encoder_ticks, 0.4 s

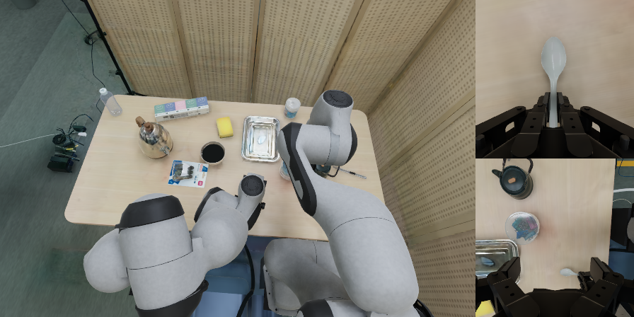R joints 0 -41 1 -154 0 113 46, 329 -249 302, 0 -1 -100, -100 0 0, 85. L joints 46 -23 -115 -155 -52 162 -56, 232 -79 47, 12 -2 -99, -17 -98 0, 9. Camera -96 -40 1092, 46 3 -89, 10 -99 2
2047,1587,2055,297,2043,3333,2572,85,2571,1783,735,287,1451,3886,1409,9

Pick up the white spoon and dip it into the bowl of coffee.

2047,1587,2055,297,2043,3333,2572,85,2577,1889,981,361,1605,3594,1402,0
